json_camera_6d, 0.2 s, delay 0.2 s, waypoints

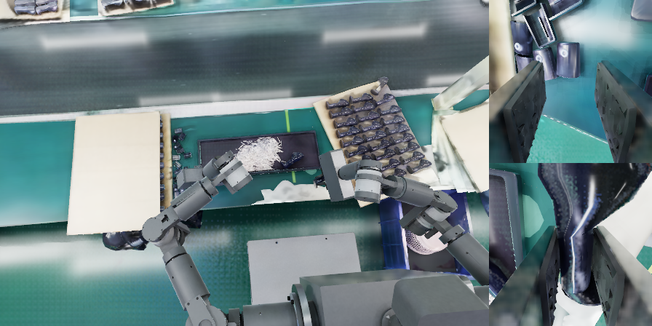R 270 61 1107, -20 18 96, 24 96 -13, 17. L -181 85 1108, -42 32 85, 89 -5 45, 28. Camera 1139, 0 -27 -96
{"right": {"position": [0.270, 0.061, 1.107], "rotation": [0.950, -0.206, 0.236, 0.240, 0.962, -0.128], "gripper": 0.017}, "left": {"position": [-0.181, 0.085, 1.108], "rotation": [-0.185, -0.946, 0.265, 0.890, -0.047, 0.454], "gripper": 0.028}}

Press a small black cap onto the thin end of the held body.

{"right": {"position": [0.257, 0.063, 1.108], "rotation": [0.928, -0.235, 0.290, 0.274, 0.956, -0.101], "gripper": 0.000}, "left": {"position": [-0.182, 0.086, 1.108], "rotation": [-0.188, -0.946, 0.265, 0.889, -0.049, 0.455], "gripper": 0.028}}
